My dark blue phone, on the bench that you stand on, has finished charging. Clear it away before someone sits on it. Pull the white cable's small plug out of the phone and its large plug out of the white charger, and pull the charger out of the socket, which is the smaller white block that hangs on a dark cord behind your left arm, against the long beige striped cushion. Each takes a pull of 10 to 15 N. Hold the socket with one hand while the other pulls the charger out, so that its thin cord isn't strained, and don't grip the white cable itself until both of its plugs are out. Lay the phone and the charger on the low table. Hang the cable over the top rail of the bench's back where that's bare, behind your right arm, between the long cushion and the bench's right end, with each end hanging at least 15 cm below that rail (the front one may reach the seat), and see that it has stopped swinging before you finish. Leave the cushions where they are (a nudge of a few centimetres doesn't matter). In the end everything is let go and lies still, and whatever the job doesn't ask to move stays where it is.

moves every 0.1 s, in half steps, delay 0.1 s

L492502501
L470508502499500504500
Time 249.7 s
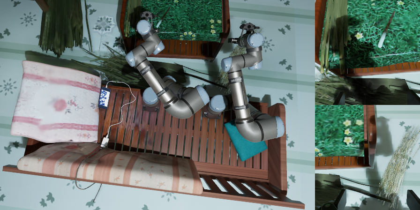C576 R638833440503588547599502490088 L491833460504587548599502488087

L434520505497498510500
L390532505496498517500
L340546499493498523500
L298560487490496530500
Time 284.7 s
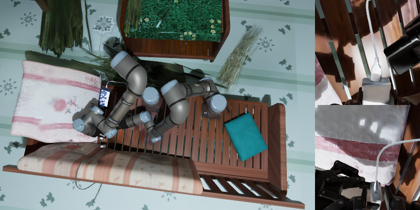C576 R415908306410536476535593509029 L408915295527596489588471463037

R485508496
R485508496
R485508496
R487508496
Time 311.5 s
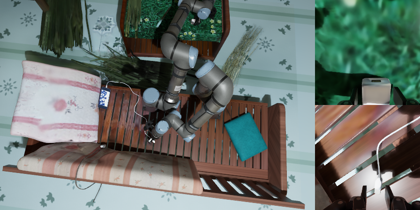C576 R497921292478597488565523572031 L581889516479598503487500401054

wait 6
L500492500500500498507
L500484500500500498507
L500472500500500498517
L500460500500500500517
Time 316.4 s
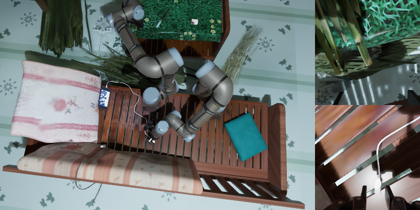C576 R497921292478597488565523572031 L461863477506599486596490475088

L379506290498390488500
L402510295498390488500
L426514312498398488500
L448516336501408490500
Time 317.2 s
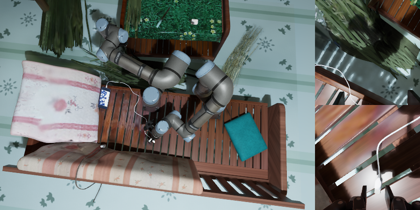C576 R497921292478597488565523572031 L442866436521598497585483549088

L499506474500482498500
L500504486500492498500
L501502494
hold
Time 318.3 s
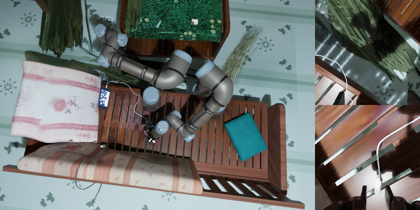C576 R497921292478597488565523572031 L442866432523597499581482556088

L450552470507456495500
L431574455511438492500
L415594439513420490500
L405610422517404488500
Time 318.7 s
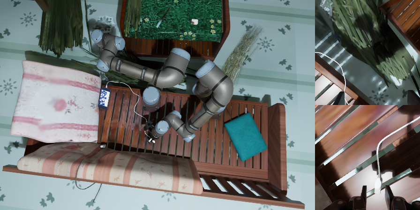C576 R497921292478597488565523572031 L435873429525597507568477570088

L396622405520390485500
L394632389524378485500
L396636375526368484500
L403638362528362484500
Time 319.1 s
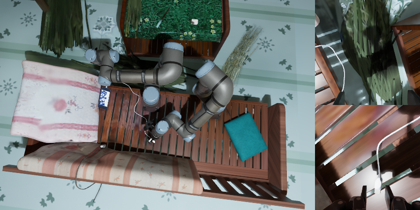C576 R497921292478597488565523572031 L423888417523594527528467590088

L412636352530358486500
L421630349533358488500
L433622348535358489500
L446612352537362491500
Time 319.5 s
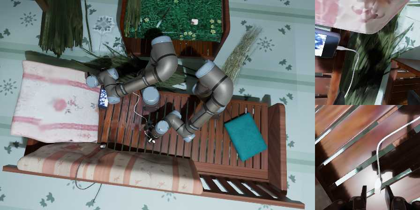C576 R497921292478597488565523572031 L412905400507588548472456585088

L457600359537368493500
L466588367536376495500
L474574378534386495500
L480562394530398498500
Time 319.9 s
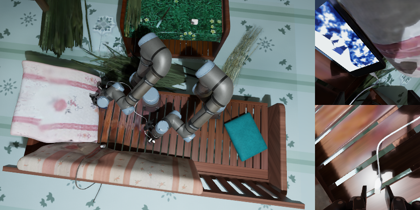C576 R497921292478597488565523572031 L407917383480580557433447551088

L486548409526414499500
L490536427520430501500
L493524446516450502500
L495516466510468501500
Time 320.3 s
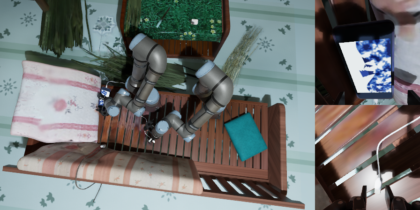C576 R497921292478597488565523572031 L406922373461574555420443519088

L497508480506482501500
L499504490502490500500
L499502494
hold
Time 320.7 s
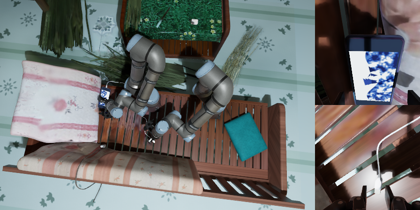C576 R497921292478597488565523572031 L405923370457572554419443512088

hold
hold
hold
hold
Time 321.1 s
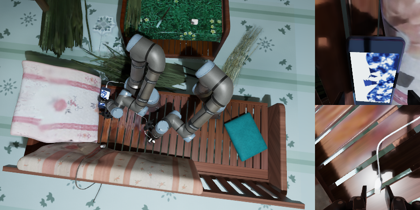C576 R497921292478597488565523572031 L405923370456573553419443511088

hold
L497506506
L495510511
L494512513
L494514515
L492516515
L492516515500500502500
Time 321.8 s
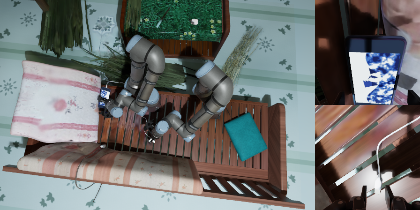C576 R497921292478597488565523572031 L404925371456573553419443511088

L494516515
L494512513
L495512511
L495510511
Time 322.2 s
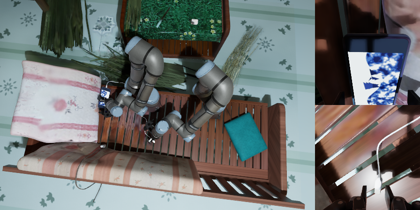C576 R497921292478597488565523572031 L404927373456573553419442512088

L495510509
L495510509
L495510509
L495508507
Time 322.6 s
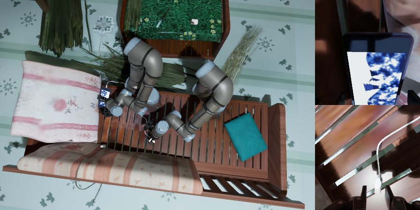C576 R497921292478597488565523572031 L403928374456572553419442512088

L497508506
L497506506
L497506506
L497506506
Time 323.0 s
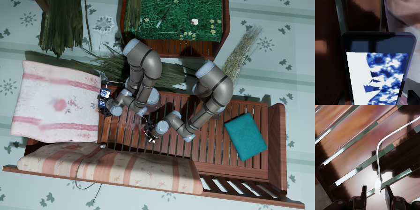C576 R497921292478597488565523572031 L403929375456572553419442512088

L497506506
L497506506
L497506504
L497506504
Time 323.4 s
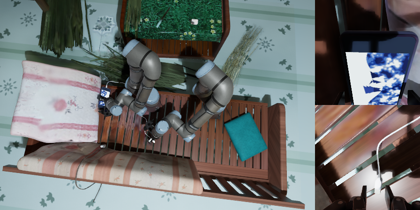C576 R497921292478597488565523572031 L402929375456572553419442512088

L497506504
L497506504
L497508506
L495508507
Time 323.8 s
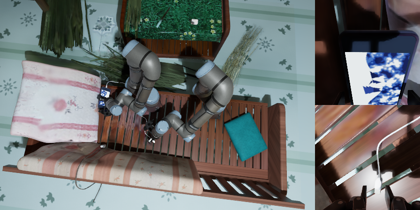C576 R497921292478597488565523572031 L402930376455572553419442512088

L500500500
hold
L502498500
L507490495
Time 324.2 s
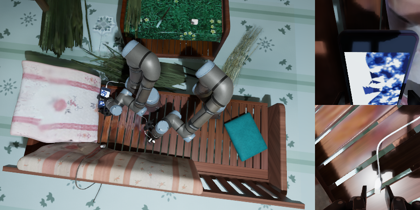C576 R497921292478597488565523572031 L402930376456572553419442511088

L505490493
L505492493
L503494494
L501498496
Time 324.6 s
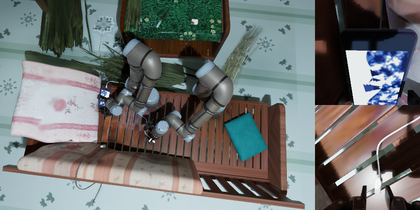C576 R497921292478597488565523572031 L403929375456572553419442511088

hold
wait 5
L504492501493498495500
L508482503489494491500
L513476510480490485487
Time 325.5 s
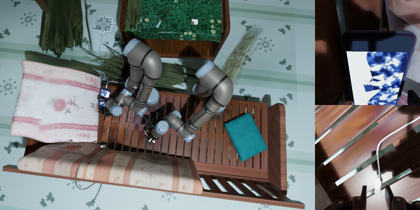C576 R497921292478597488565523572031 L403928375456573552419443512088

L515472518471486482487
L513476520474488483487
L512480527470486484490
L508484531468484484488
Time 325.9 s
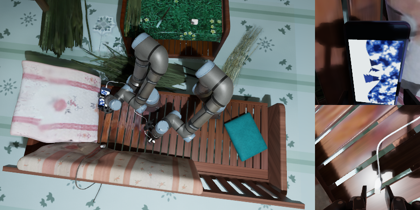C576 R497921292478597488565523572031 L405925377460582542414451513074

L508488531470486488492
L507490535468484488485
L505490538466484490485
L505492534471486492490
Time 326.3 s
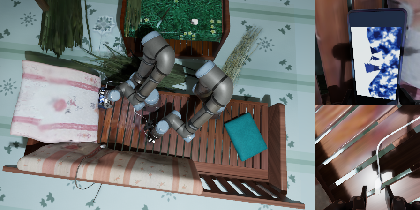C576 R497921292478597488565523572031 L406924381463589528410458514066

L503492538469484496485
L503494540469484498490
L503496536472484502492
L503498538473484506486
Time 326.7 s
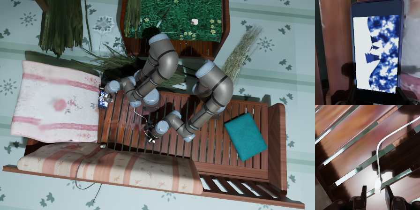C576 R497921292478597488565523572031 L407924385464592514408462513054

L503498538473486508492
L503500536475486509494
L504500528481490509494
L501500526483490510492
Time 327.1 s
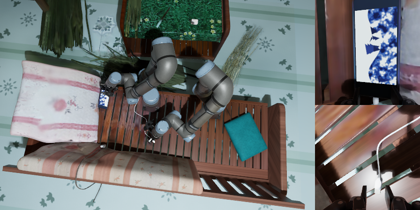C576 R497921292478597488565523572031 L407924389461592502409461512045

L501502526483492510494
L503502526483492510494
L503504526483492510494
L503502522485492510500
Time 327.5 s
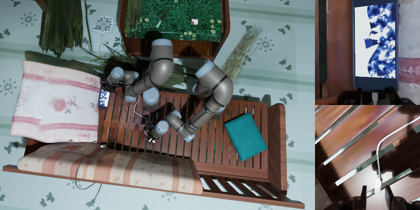C576 R497921292478597488565523572031 L407924392457590494410458512039

L501502520487492510495
L501502520487494510495
L500502518489494510494
L502502518489494510490
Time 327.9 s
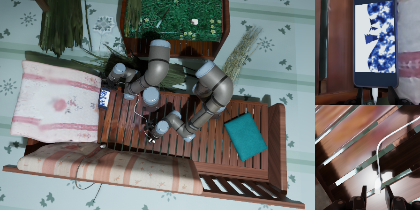C576 R497921292478597488565523572031 L407924394454588487411455511036

L502500516491496507500
L502500514491496507500
L502500514493496505500
L500500512493496505500
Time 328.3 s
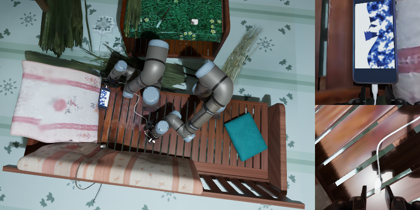C576 R497921292478597488565523572031 L408924396452586483412453512030

L499500510495496505500
L499502510495498505500
L501502510495498505500
L501502510495498505500
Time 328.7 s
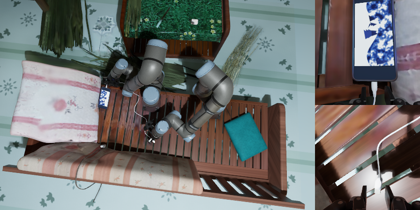C576 R497921292478597488565523572031 L408925397451585480413452512030

L501500508495498505500
L501500508495498505500
L501500508495498505500
L501500508495496505500
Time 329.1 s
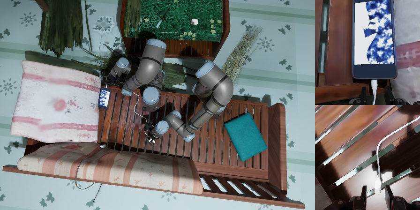C576 R497921292478597488565523572031 L408925398449583478414451512030

L501500510494496503500
L501500510494496503500
L501500510496498503500
L501502508
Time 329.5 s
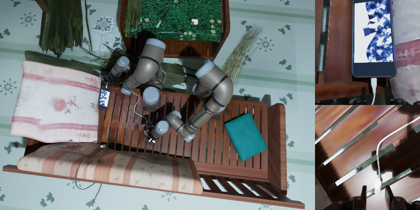C576 R497921292478597488565523572031 L408925399448582475414450512030

L501502504
hold
hold
hold
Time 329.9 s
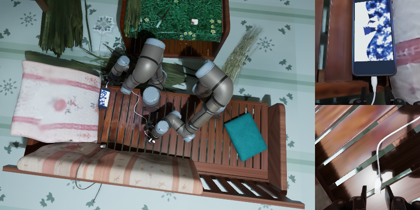C576 R497921292478597488565523572031 L408925400448582474415449512030

hold
hold
L498504500
L496510497
L492514497
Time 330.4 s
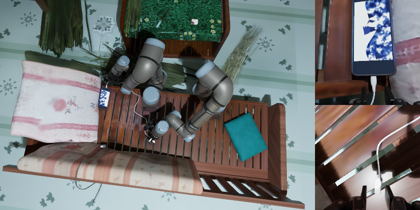C576 R497921292478597488565523572031 L408925400448581474415449512030

L494512497
L491514495
L491512495
L491512495
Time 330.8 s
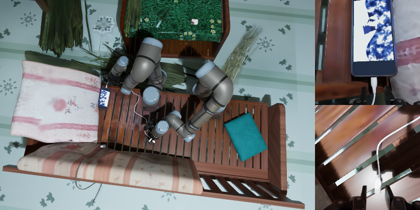C576 R497921292478597488565523572031 L407927399448581474415449512030

L491512495
L492512497
L494512497
L494510499
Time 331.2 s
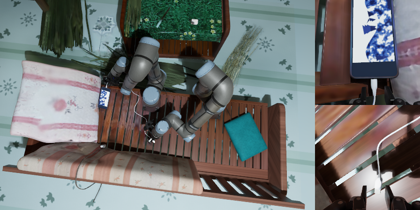C576 R497921292478597488565523572031 L406928399448581474415449512030

L494508499498500500495
L494508499498500500495
L494506497500500500495
L494506497
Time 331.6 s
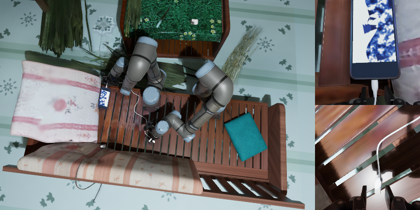C576 R497921292478597488565523572031 L405929399448581474415449512026

L496506497
L496506497
L496508499
L498506498
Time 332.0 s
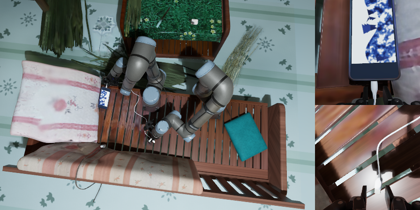C576 R497921292478597488565523572031 L404930398448581474415449512025

L498506498
L496506499
L496506499
L496508497
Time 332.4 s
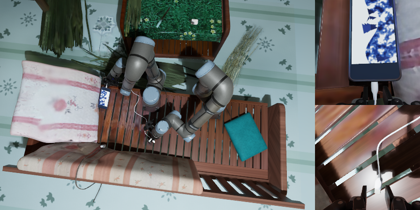C576 R497921292478597488565523572031 L404930398448581474415449512025

L496506499
L496504499500500500475
L498502498500500500475
L498502498500500500475
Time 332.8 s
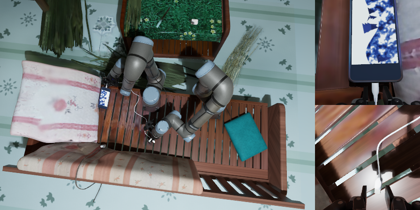C576 R497921292478597488565523572031 L404931398448581474415449512025

hold
L498500500500500500486
L498500500500500500491
L500500500500500500491
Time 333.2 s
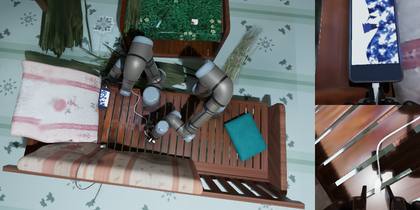C576 R497921292478597488565523572031 L404931398448581474415449512009

L500500500500500500491
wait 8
L502496500
L506494501502502500491
L510492503504506497491
L517490504503508496491
L525494505502512486491
L531498506499514480491
L539502507496518472491
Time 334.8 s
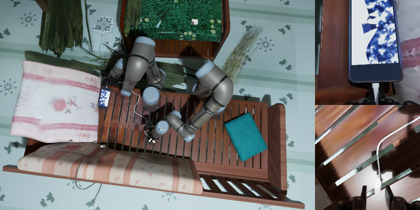C576 R497921292478597488565523572031 L405930398449583477414451514009

L543506508494520469491
L545508506493524465491
L547508506491526463491
L549510504491528463491
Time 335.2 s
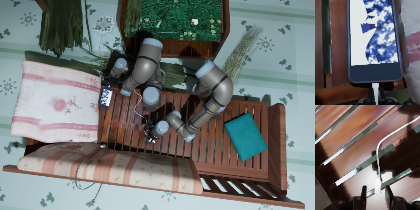C576 R497921292478597488565523572031 L411931399459589479410464524009

L547508502489528463491
L536506501492522473491
L534506499491522475491
L532506498491520477491
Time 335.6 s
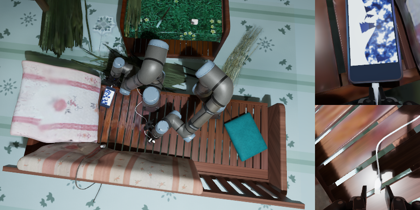C576 R497921292478597488565523572031 L416932399470593479409478535009

L530506496491520477491
L530506496491518479491
L528506496491518481491
L526506497494516483491
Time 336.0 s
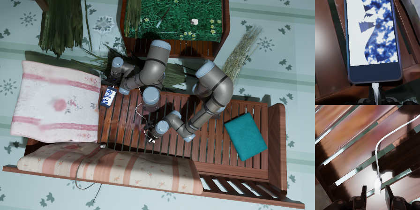C576 R497921292478597488565523572031 L419933399476594477410487541009

L524506497494516483491
L522504497494514485491
L520504497494514487491
L518502498494512489491
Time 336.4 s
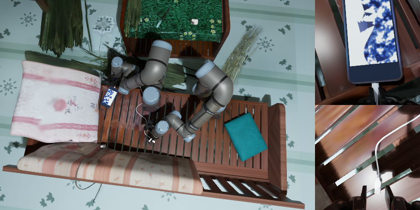C576 R497921292478597488565523572031 L422934398482595476412495548009

L518502498495510491491
L516502498495510491491
L512502498495508493491
L510500499497508492491
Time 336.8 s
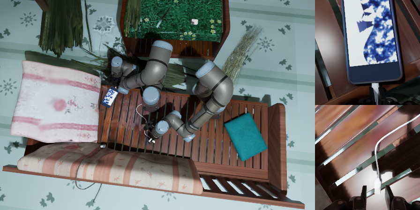C576 R497921292478597488565523572031 L424935398484595475414500552009

L510500499497506494491
L510500497497506494491
L510500497497506494491
L508500497497506494491
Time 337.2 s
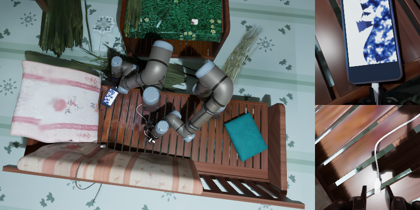C576 R497921292478597488565523572031 L426935397486595474416503554009

L508500499497506494491
L508500499497506496491
L506500499497504496491
L506500499
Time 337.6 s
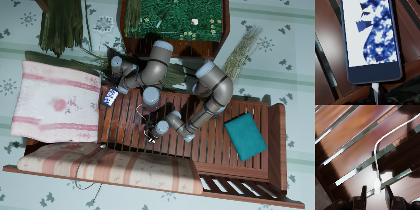C576 R497921292478597488565523572031 L426935397488595473417505556009

L508500499497504496491
L508500499497506496491
L508500497497506496491
L508500497497506496491
